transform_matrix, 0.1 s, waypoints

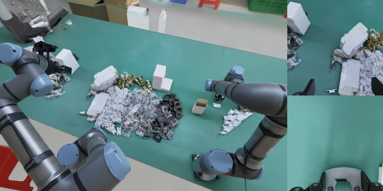R 504 -564 17, 0 1 -100, -98 19 0, 57. L 376 428 439, 49 -2 -87, -3 -100 1, 88. Camera -142 -27 1057, 53 3 -85, 3 -100 -2
right matrix: -0.192 -0.981 0.003 0.504 -0.981 0.192 0.006 -0.564 -0.006 -0.002 -1.000 0.017; gripper: 0.057
left matrix: 0.870 -0.025 0.493 0.376 -0.018 -1.000 -0.020 0.428 0.493 0.009 -0.870 0.439; gripper: 0.088

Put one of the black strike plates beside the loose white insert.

right matrix: -0.191 -0.982 -0.001 0.503 -0.981 0.191 0.007 -0.564 -0.007 0.002 -1.000 0.013; gripper: 0.040
